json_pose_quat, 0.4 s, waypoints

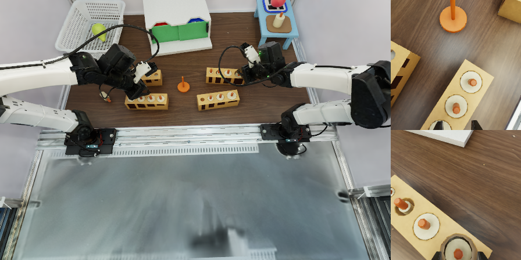R 264 -240 83, 64 40 -66, 53 -85 0, 29. L 150 161 118, 27 -45 -85, -85 -53 0, 23. Camera -291 -23 746, 39 -1 -92, -3 -100 0
{"right": {"position": [0.264, -0.240, 0.083], "rotation": [0.114, -0.876, -0.250, -0.395], "gripper": 0.029}, "left": {"position": [0.150, 0.161, 0.118], "rotation": [0.133, 0.841, -0.469, 0.237], "gripper": 0.023}}

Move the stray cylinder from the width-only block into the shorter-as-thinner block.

{"right": {"position": [0.266, -0.240, 0.063], "rotation": [0.116, -0.875, -0.253, -0.397], "gripper": 0.028}, "left": {"position": [0.150, 0.160, 0.118], "rotation": [0.133, 0.840, -0.468, 0.238], "gripper": 0.024}}
